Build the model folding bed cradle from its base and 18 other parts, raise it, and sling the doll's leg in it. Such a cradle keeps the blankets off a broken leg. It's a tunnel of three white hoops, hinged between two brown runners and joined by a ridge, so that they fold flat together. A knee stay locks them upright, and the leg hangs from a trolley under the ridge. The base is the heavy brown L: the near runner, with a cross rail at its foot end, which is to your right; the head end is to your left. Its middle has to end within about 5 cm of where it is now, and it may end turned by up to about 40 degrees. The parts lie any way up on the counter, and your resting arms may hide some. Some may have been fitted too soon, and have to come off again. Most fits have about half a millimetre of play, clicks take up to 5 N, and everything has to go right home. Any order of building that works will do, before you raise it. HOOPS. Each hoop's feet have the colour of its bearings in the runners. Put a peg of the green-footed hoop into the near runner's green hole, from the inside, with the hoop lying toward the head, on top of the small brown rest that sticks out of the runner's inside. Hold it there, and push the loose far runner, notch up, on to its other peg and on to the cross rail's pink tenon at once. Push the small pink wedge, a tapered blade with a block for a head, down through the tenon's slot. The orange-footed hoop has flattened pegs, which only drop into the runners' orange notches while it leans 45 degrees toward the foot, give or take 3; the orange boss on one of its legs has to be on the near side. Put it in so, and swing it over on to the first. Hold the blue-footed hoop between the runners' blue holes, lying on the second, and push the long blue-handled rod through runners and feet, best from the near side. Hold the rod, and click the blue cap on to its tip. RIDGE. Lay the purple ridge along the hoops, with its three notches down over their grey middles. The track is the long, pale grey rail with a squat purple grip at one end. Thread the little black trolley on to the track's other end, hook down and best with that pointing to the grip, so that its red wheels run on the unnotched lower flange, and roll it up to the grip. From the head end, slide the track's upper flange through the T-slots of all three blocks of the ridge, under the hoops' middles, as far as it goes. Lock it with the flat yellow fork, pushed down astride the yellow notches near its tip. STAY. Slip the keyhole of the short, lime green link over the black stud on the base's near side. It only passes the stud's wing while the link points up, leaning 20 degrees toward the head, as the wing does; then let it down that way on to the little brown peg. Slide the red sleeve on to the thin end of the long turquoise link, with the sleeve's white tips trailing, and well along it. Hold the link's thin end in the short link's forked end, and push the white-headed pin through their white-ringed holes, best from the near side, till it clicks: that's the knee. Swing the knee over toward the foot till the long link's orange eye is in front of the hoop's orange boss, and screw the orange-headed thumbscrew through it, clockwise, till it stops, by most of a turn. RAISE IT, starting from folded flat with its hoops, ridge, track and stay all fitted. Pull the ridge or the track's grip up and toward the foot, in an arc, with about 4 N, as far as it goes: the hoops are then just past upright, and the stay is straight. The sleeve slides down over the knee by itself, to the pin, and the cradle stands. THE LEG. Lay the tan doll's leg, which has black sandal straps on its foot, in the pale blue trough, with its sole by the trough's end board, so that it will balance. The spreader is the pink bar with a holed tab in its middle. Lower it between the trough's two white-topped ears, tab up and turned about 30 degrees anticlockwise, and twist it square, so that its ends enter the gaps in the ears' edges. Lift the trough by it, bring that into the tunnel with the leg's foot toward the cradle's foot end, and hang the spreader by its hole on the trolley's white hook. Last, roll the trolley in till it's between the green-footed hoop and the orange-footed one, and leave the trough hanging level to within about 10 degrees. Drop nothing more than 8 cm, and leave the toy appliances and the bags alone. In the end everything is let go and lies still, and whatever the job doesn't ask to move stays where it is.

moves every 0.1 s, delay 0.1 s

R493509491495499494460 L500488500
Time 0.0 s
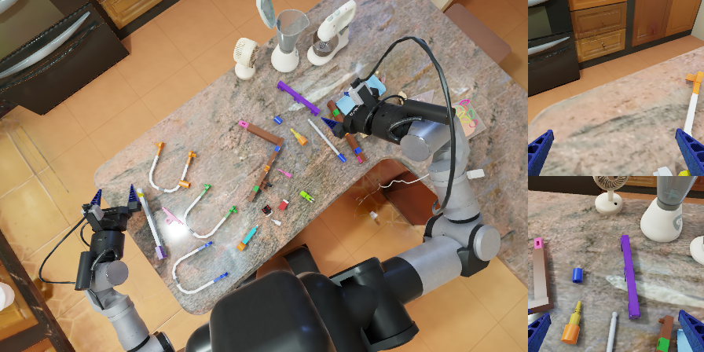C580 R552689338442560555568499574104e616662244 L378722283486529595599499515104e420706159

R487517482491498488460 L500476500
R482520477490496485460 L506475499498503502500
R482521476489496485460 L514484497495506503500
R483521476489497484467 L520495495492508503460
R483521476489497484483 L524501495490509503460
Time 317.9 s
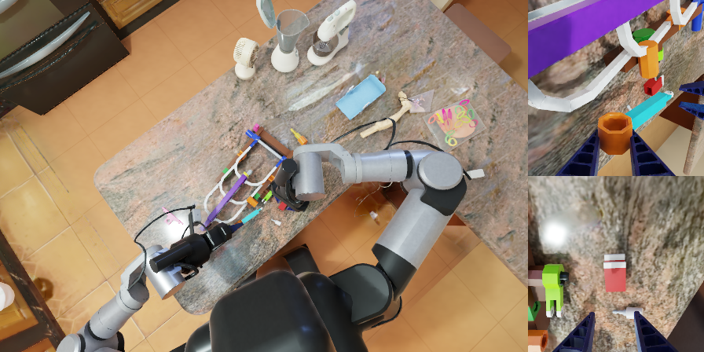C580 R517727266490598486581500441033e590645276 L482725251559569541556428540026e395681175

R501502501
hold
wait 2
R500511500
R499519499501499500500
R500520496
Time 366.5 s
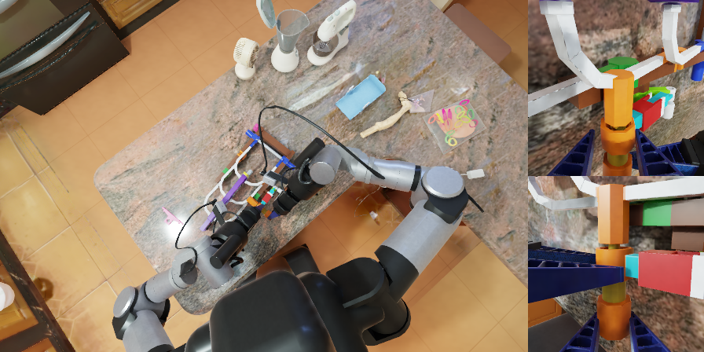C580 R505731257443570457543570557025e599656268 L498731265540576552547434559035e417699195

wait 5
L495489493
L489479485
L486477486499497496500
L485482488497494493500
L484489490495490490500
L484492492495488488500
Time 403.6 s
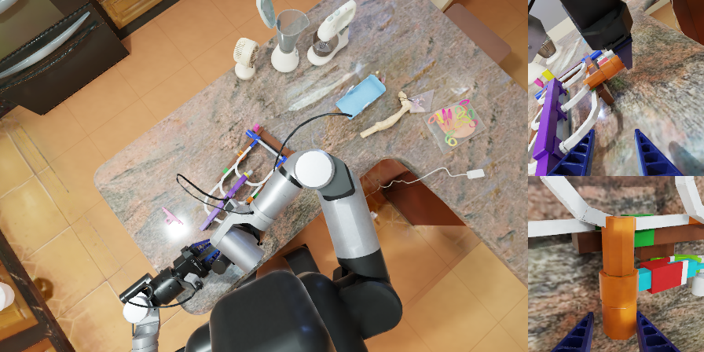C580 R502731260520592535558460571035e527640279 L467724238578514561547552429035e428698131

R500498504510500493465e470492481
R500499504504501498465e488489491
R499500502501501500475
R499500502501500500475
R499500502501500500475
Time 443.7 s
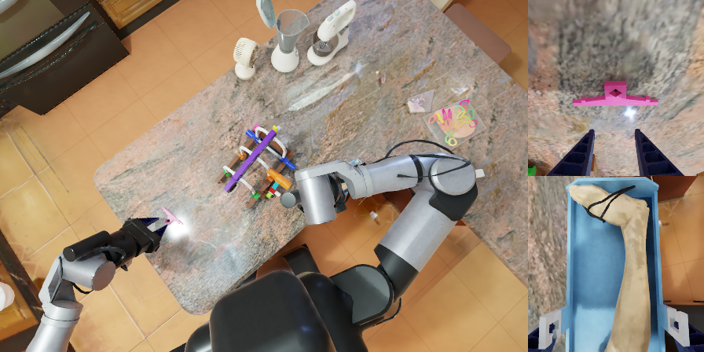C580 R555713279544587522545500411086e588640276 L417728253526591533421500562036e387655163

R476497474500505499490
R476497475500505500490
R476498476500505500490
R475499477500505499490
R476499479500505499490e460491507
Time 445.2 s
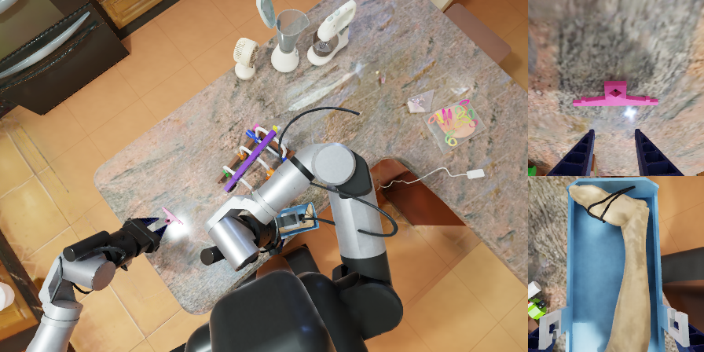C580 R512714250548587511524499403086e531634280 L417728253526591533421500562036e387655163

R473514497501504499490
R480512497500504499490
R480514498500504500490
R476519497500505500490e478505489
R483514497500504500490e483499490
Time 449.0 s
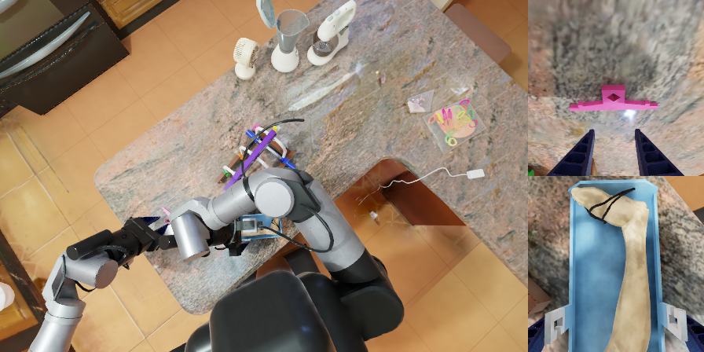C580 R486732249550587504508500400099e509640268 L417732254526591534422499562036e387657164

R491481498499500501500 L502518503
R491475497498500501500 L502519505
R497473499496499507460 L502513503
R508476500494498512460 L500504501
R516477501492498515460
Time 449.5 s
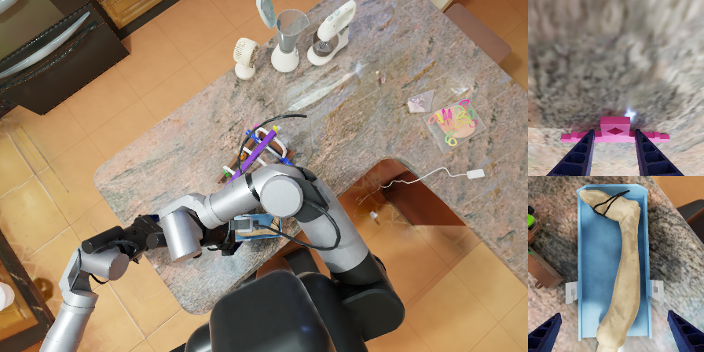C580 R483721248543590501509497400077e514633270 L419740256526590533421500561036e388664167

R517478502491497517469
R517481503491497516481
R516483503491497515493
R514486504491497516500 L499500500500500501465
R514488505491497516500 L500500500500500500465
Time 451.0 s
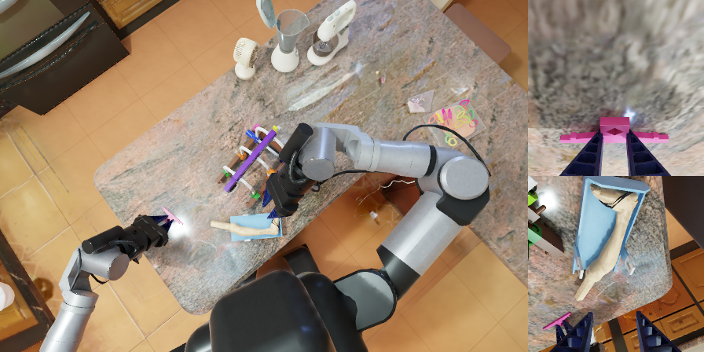C580 R503700260465584459537472411036e593633273 L419740256526591534421500561021e388664167

R507495509494501509500
R504497505497500505500
R504498505498500504500
R503496504497499505500
R504497505497500505500
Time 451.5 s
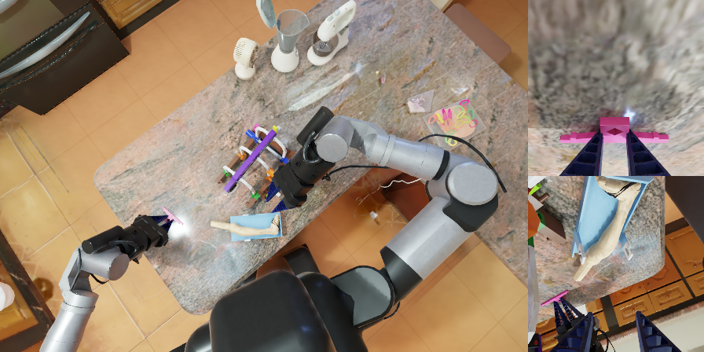C580 R505698263455576453541471414036e598635269 L419740256526591534421500561021e388664167

R504497504497500505500
R504497504497500505500
R504497504497500505500
R503498503498500502500
hold
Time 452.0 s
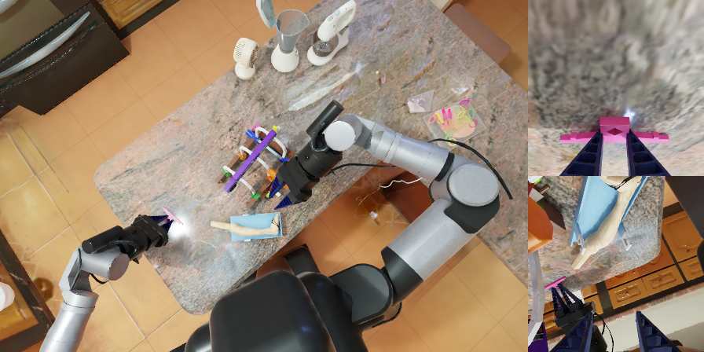C580 R507697265449569449544470415036e599636268 L419740256526591534421500561021e388663167

hold
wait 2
L500490500
L500480500
L500473502
L501473502
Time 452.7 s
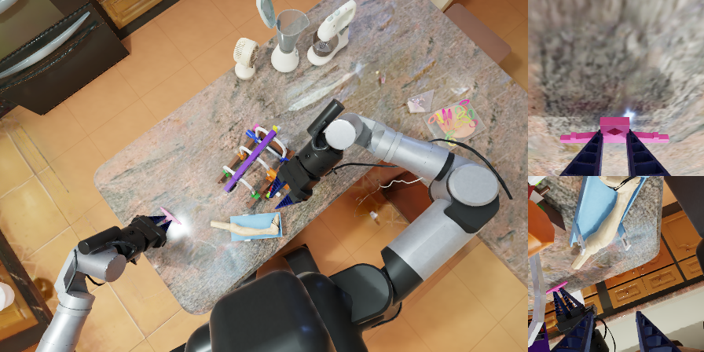C580 R507697266449569449544470415036e599636268 L419736255526591533421500561021e388661166

L501483501
L501493501
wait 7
L499500501e500501501
L498501503501500501490e500502501
L496501507503500502490e500503500
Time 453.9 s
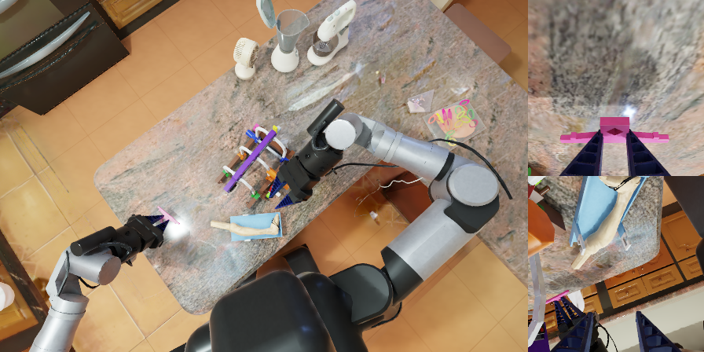C580 R507697266449569449544470415036e599636268 L418730256525591534421499561021e387658166

L495502511505500504490e501504500
L494502513507501505490e501506499
L494501515508501505490e501507498
L492500518509501506490e502508498
L492498521511502507490e502509498
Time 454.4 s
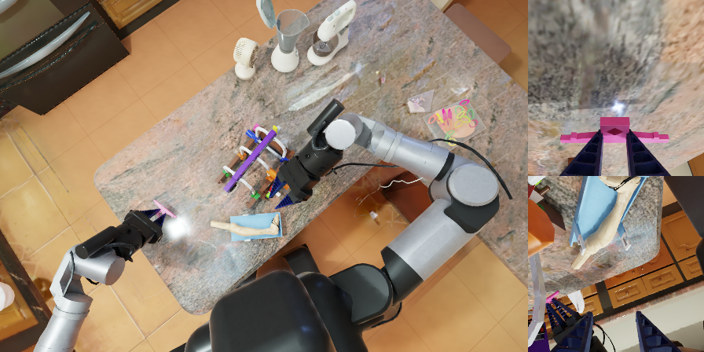C580 R507697266449569449544470415036e599636268 L415731262518588544422486561021e387661166

L492497522513502508490e502510497
L492495523514503508490e503511497
L494492524514503508490e503512497
L494488525516503510490e504512497
L497484525517505510490e504513496
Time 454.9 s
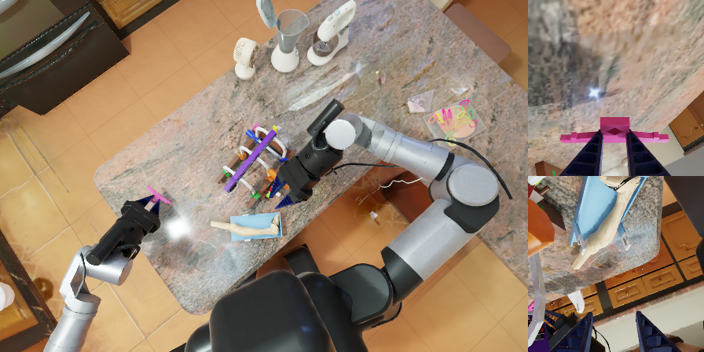C580 R507697266449569449544470415036e599636268 L410727275507577564429459557021e389666164

L499482523517506510490e505514495
L500478522518505511490e505514495
L504475520519506512490e506514494
L508473517519507512490e506514493
L510471514519507512490e507514493
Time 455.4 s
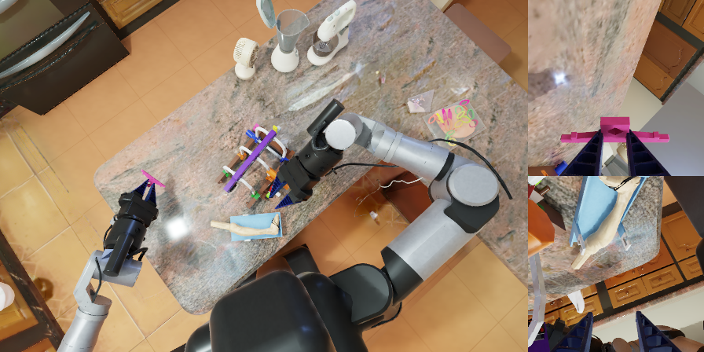C580 R507697266449569449544470415036e599636268 L409716286501552585447428545021e391672161

L514469510519508512490e508515492
L517469507518509513490e508515491
L519470503518509514490e508514491
L523470499518509514490e509513490
L526473494517510514490e510513489
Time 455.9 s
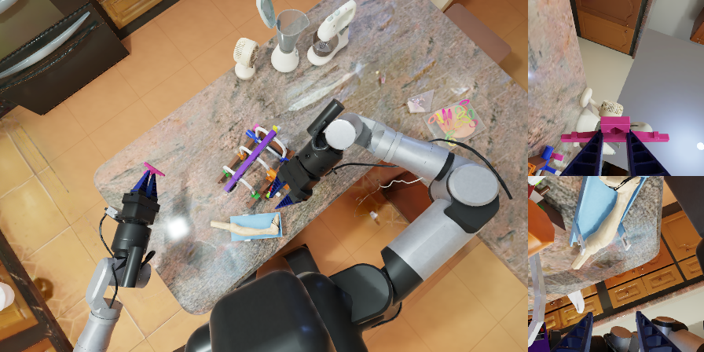C580 R507697266449569449544470415036e599636268 L417699291506521598474406522021e395679157

L528475491516510515490e510513489
L529479488515510516490e510512489
L531483486514510516490e510511489
L530487484512510516490e511510489
L530492482511510516490e510509489
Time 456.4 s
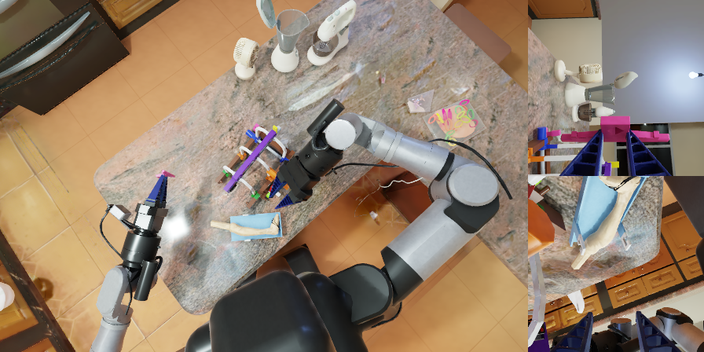C580 R507697266449569449544470415036e599636268 L432688285522498597505400496021e400686152

L530496481510509517490e512510489
L529501481509509516490e512510489
L528504481508509516490e512509489
L525509482506507516490e511508489
L523512482505507515490e511507490
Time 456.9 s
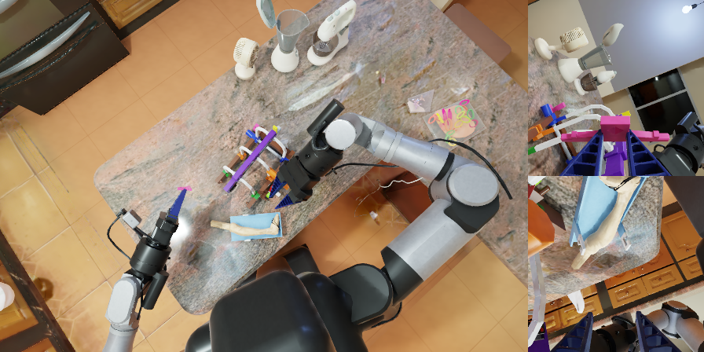C580 R507697266449569449544470415036e599636268 L447688275540492591533409477021e406690146

L521513483504507515490e510506490
L517515485503506514490e510505491
L515515486502505513490e509505491
L512517487501504512490e509504492
L510515488501504510490e508503493
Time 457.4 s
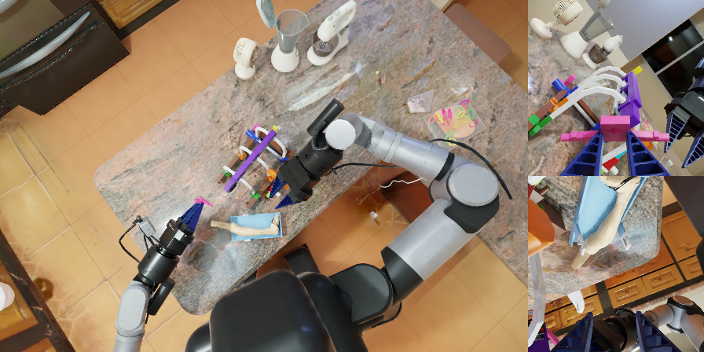C580 R507697266449569449544470415036e599636268 L457695267552499586553422467021e410693142

L508514490501503509490e507503494
L506513492500502508490e506503495
L505510494500502506490e505502496
L503507496500501504490e503502498
L501504498e502501498
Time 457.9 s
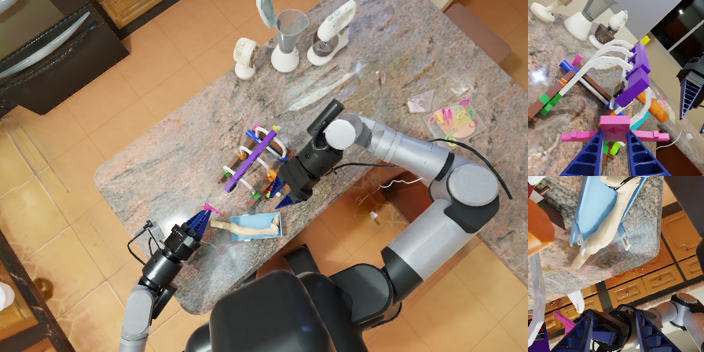C580 R507697266449569449544470415036e599636268 L460702263555506583562430464021e413694140

L501501499e501501499
hold
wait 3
L508504496502505507490
L516507492505510513490
L519507490506512515490
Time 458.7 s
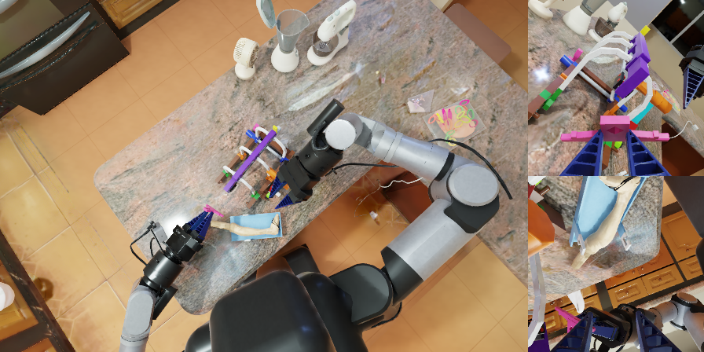C580 R507697266449569449544470415036e599636268 L462703261559508581565436459021e413694140

L518508491505512515490
L519508491505512516490
L520506491506512515490
L520506490506512515490
L519507490505512515490
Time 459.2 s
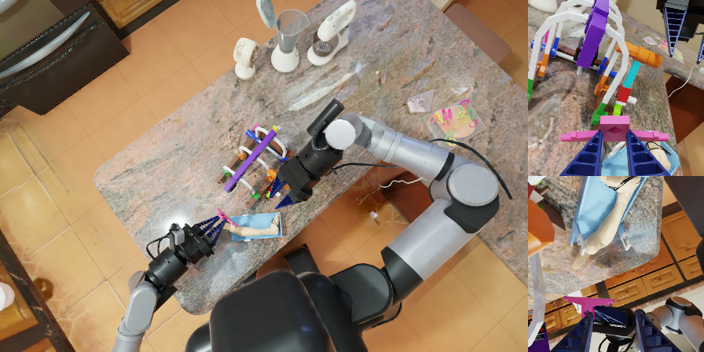C580 R507697266449569449544470415036e599636268 L472707256571519568569460440021e408692145

L520507490505512515490
L520507490506512515490
L520507489506512515490
L519507490506512515490
L518506490505512514490
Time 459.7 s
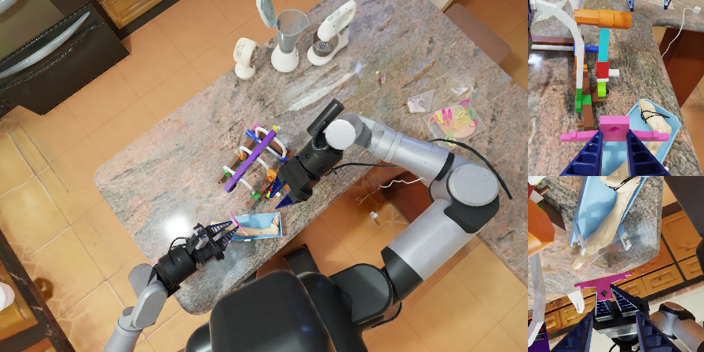C580 R507697266449569449544470415036e599636268 L481711251576533556562485423021e403690152

L516506491504510512490
L512504494503507509490
L507506497502504504490
L503507499
L500509500
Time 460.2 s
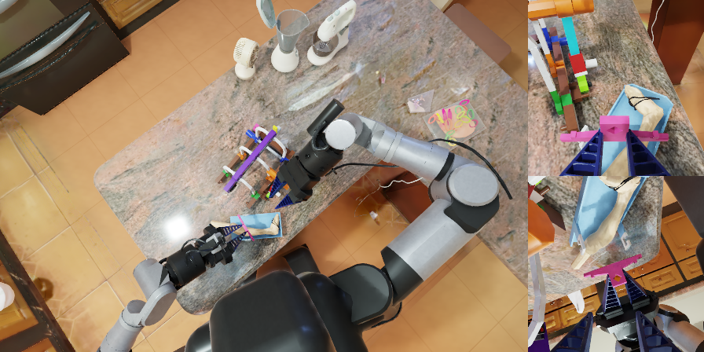C580 R507697266449569449544470415036e599636268 L487714248577542548553500415021e401689158

L501509500499500501490
L501509500
L501508499
L500508500500501500490
L500505500
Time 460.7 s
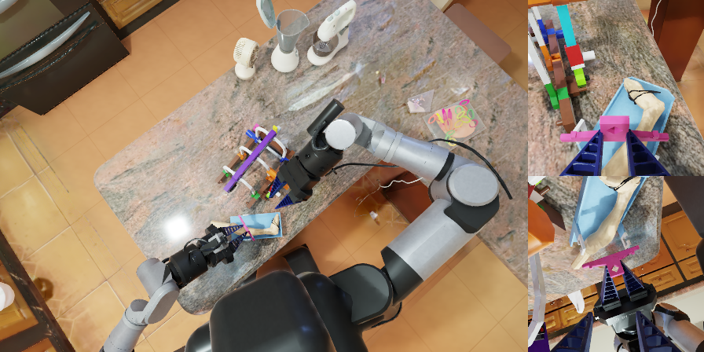C580 R507697266449569449544470415036e599636268 L487718248577543548553500415021e402690158

L499502501
hold
hold
hold
L500505501500502500490
L500509500500504500490
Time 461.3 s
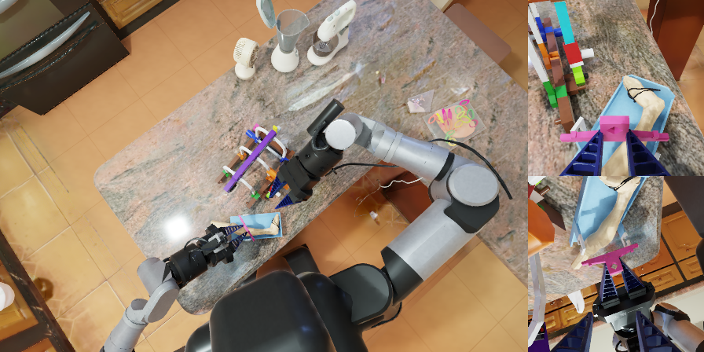C580 R507697266449569449544470415036e599636268 L487719248577543547552500414021e402691158

L499510500500504500490
L499509500500503500490
L500508500500502500490
L500508500499503500490
L500508500499504500490
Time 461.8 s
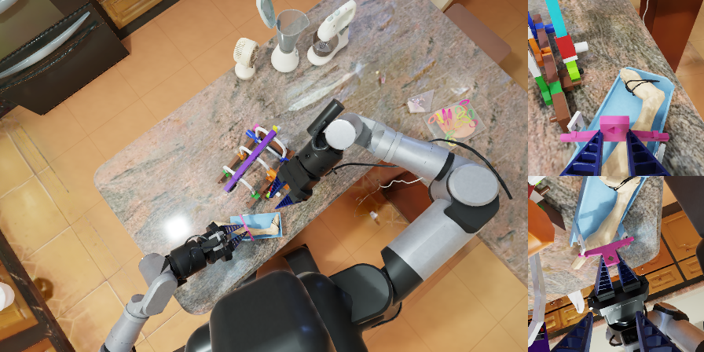C580 R507697266449569449544470415036e599636268 L487723248580542542546500411021e403691159

L499507501500503500490
L500505500
L500502500
hold
hold
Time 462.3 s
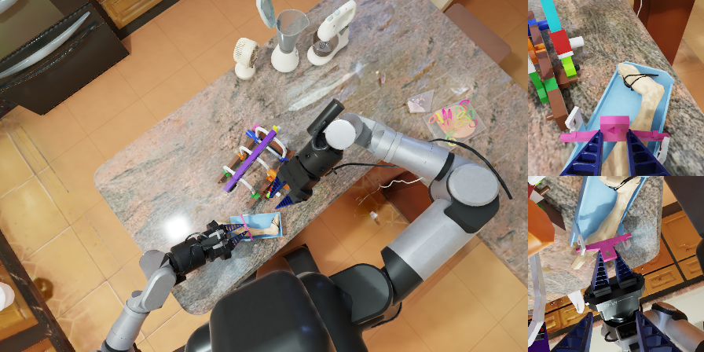C580 R507697266449569449544470415036e599636268 L487725248581542540544500410021e403692161

L501501499500505500490
L501501499500510501490
L499501501500509501490
L499501501500506500490
L500501500499505500490
L500500500499505500490
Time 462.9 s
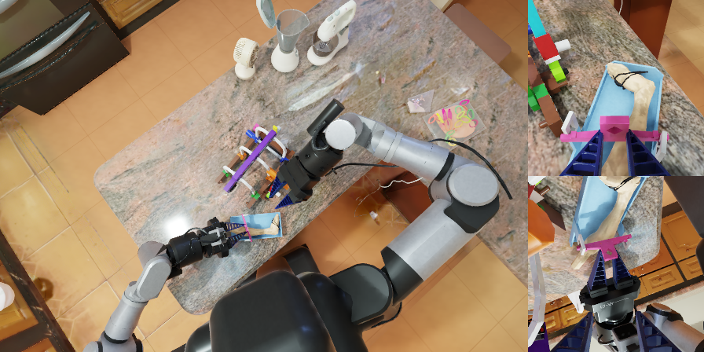C580 R507697266449569449544470415036e599636268 L487725248586543529532500405021e403692167

L500500501500505500490
L500500501500505500490
L500500500500505500490
L500501500500505500490
L500502500500506500490
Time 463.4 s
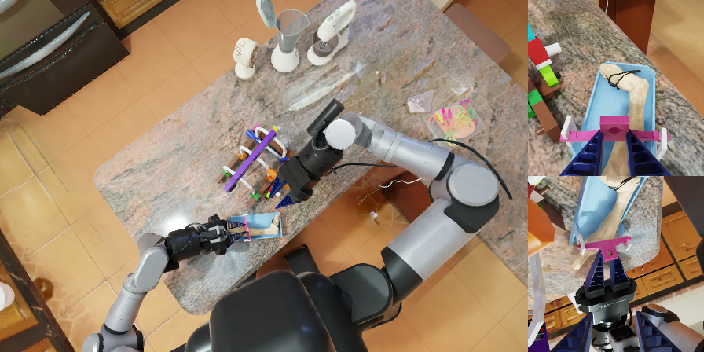C580 R507697266449569449544470415036e599636268 L487725248588543521523500403021e403692172

L500502500500506500490
L499502501499505501490
L499501500499505501490
L499500500500505500490
L500500500500505500490
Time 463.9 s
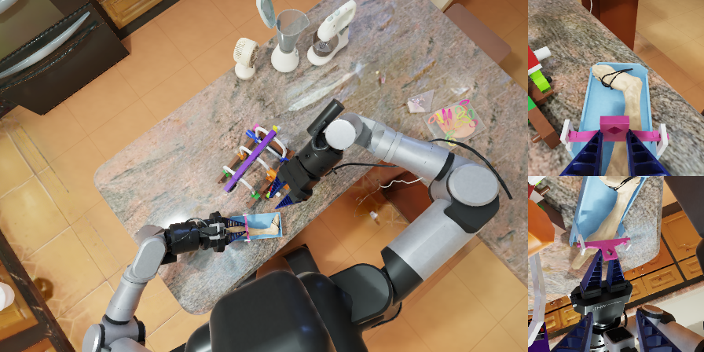C580 R507697266449569449544470415036e599636268 L487725248590543512513500401021e403692178

L500501500500505500490
L500501500500505500490
L500502500500505500490
L500501500500506500490
L500501500499505500490
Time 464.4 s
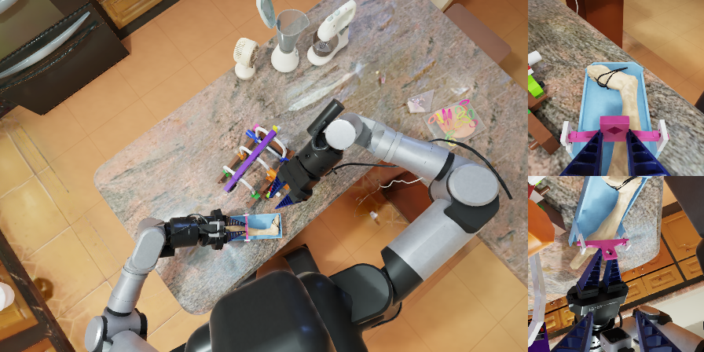C580 R507697266449569449544470415036e599636268 L487725248590543503503501400021e404692184

L500500501499505500490e497491513
L500500500500505500490e496489514
L499501500500505501490
L499502500500503501490
hold
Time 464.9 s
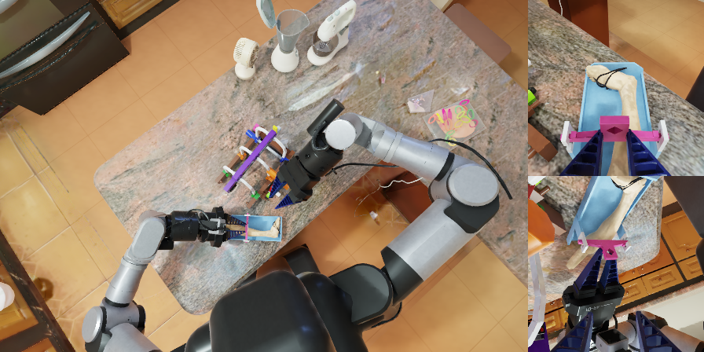C580 R507697266449569449544470415036e599636268 L487725248590543496495500400021e404689189

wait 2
L500498500
L500496500
L500494500
L500493500
L499486499e490486501
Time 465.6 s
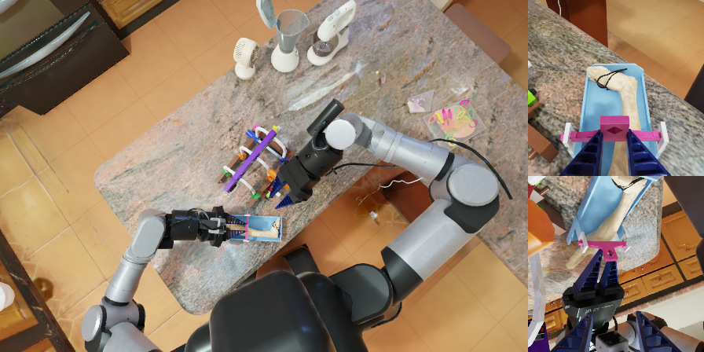C580 R507697266449569449544470415036e599636268 L487724248590543495495500400021e403688190

L497479497e487481500
L493478497501498500490
L490478498500496500490
L481482502500491500490
L476486504501488500490
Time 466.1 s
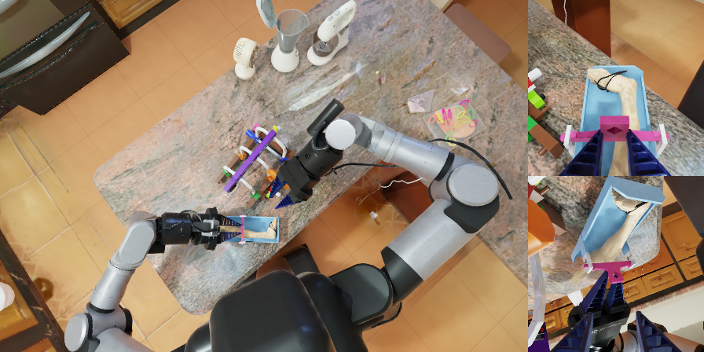C580 R507697266449569449544470415036e599636268 L483715247590543499499500400021e398682186

L475490503501487500490
L478491504501487499490
L480494505500486499490
L481496506500486500490
L484496505500486500490
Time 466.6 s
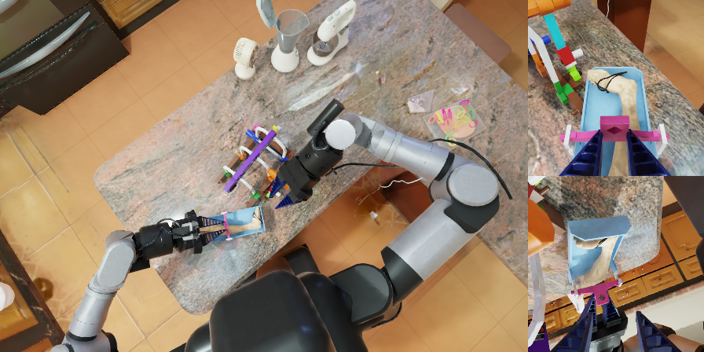C580 R507697266449569449544470415036e599636268 L470711251587543523526500403021e392676172

L485498506501486500490
L487499505501487500490
L487499506500487500490
L489498506500486500490
L491498506500486500490
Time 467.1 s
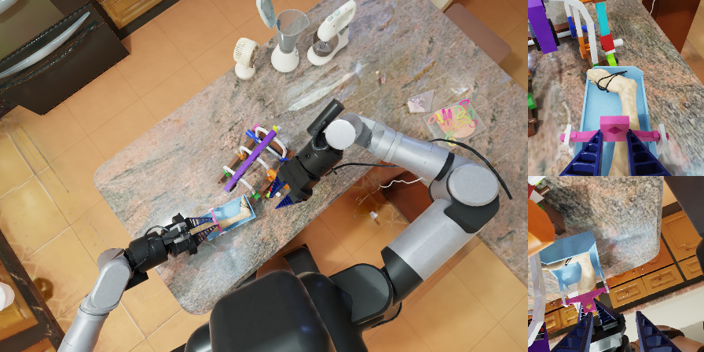C580 R507697266449569449544470415036e599636268 L463711254579543543547500412021e391671162

L495498505500487500490
L497499506501487500490
L501499502501493499490
L502499501500493499490
L499499505500489500490
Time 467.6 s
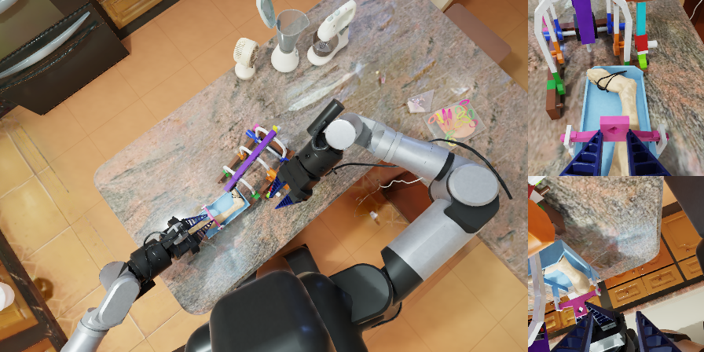C580 R507697266449569449544470415036e599636268 L461711257569543559565500424021e390666156

L500499505500488500490
L501498505501488500490
L503497502501493500490
L505496499
L503497500
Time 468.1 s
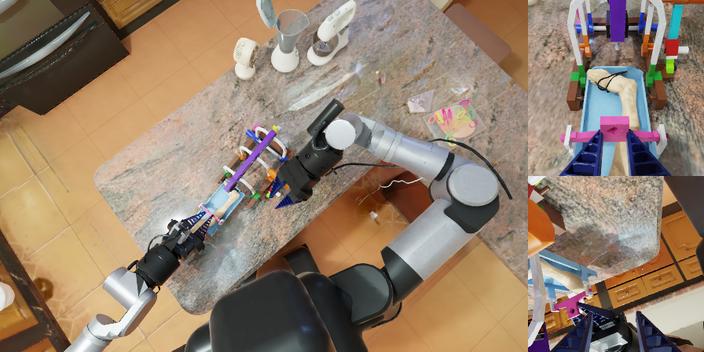C580 R507697266449569449544470415036e599636268 L459711260557544570578501437021e389662155

L502498500
L501498500
L501498500
L501498500
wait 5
L505500507
L511500513
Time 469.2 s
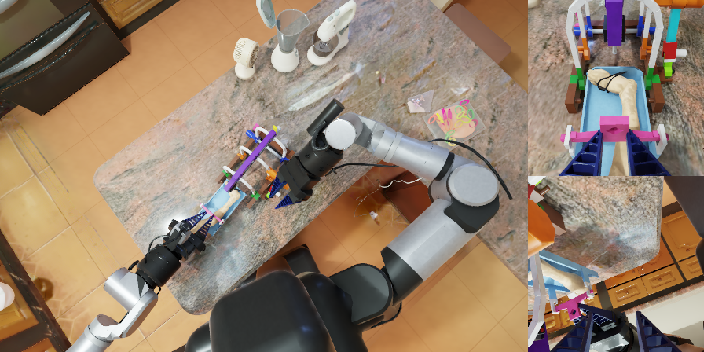C580 R507697266449569449544470415036e599636268 L461711260557543570578500437021e389663155

L513498518500501499490
L512498518
L507500510
L507501508
L507502510
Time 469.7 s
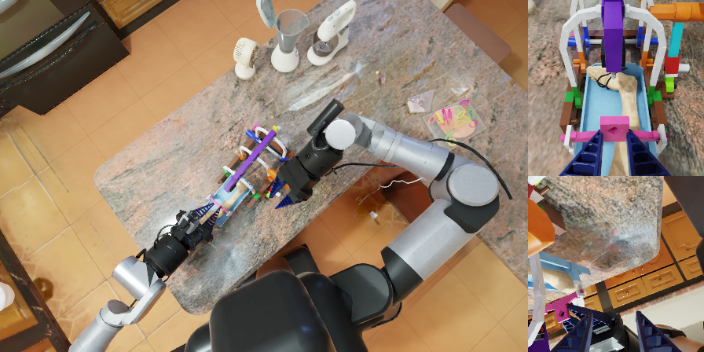C580 R507697266449569449544470415036e599636268 L466710266558543570577500436021e391673162

L508500511
L504501506
L504501505
L504502506
L505501506
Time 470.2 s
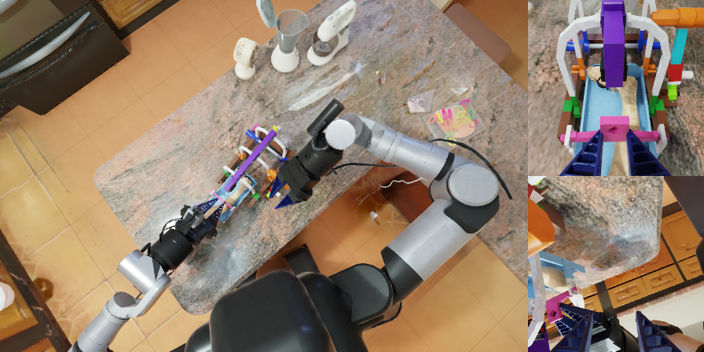C580 R507697266449569449544470415036e599636268 L469710270558543570577500436021e393678166

L504501506
L505501506
L504501505
L502502503
L500502501
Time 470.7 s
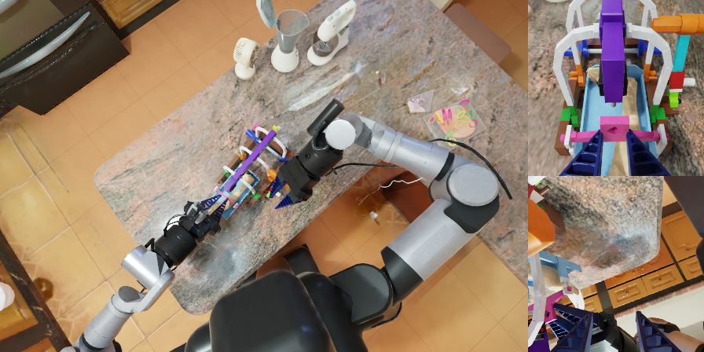C580 R507697266449569449544470415036e599636268 L471710273558543570577500436022e394680169

hold
hold
hold
hold
hold
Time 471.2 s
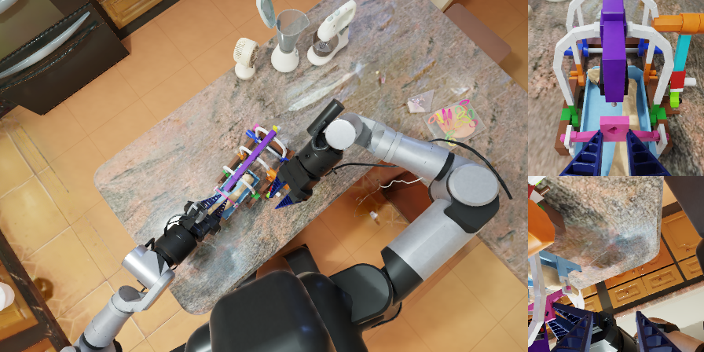C580 R507697266449569449544470415036e599636268 L471710273558543570577500436022e395681169

hold
hold
hold
hold
hold
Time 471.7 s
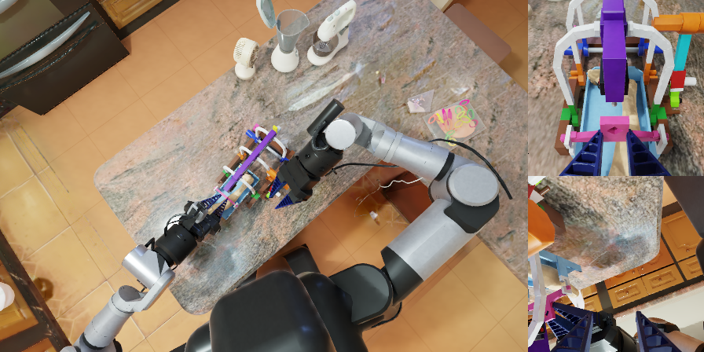C580 R507697266449569449544470415036e599636268 L471710273558543569577500436022e395681169

hold
hold
hold
hold
hold
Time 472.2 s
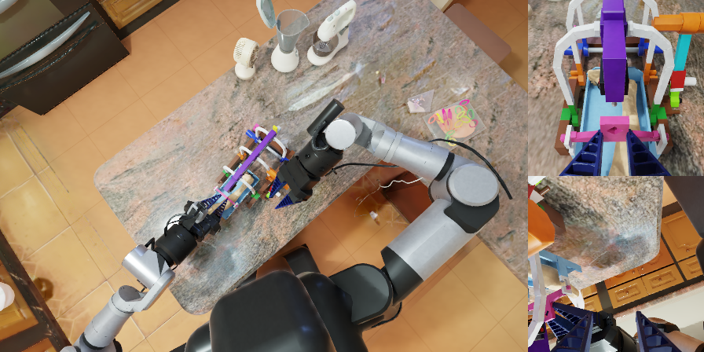C580 R507697266449569449544470415036e599636268 L471710273558543569577500436022e395681169

hold
hold
hold
hold
hold
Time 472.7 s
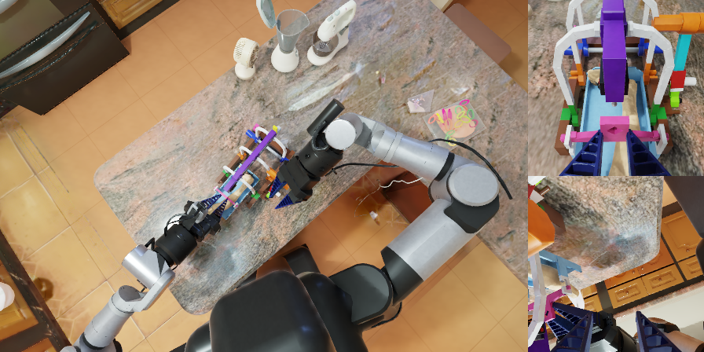C580 R507697266449569449544470415036e599636268 L471710273558543569577500436022e395681170

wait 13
L502499502
L504499504
L505498506501500499490
L504498505
L502499503
hold
